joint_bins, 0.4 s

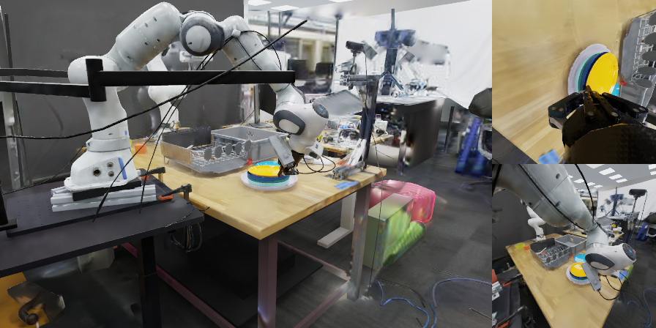R joints -40 54 18 -93 22 127 -39, 598 -149 65, 2 58 -81, 8 81 58, 3. Camera -220 -1120 476, 53 80 -28, 83 -56 0

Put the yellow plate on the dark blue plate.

128 127 128 127 129 128 129 53
